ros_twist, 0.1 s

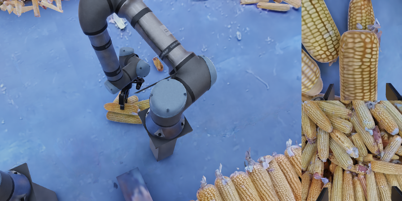R 368 -368 843, 46 -1 -89, 0 -100 1, 87. L -301 227 82, 46 -33 -82, 66 -49 57, 74. Camera 327 82 1410, -40 20 -90, 44 90 0

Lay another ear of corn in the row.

right_twist: {linear: {x: 0.000, y: 0.000, z: 0.000}, angular: {x: 0.00, y: 0.00, z: 0.00}}
right_gripper: {position: 0.088}
left_twist: {linear: {x: 0.002, y: -0.003, z: -0.008}, angular: {x: 0.00, y: 0.00, z: 0.00}}
left_gripper: {position: 0.074}
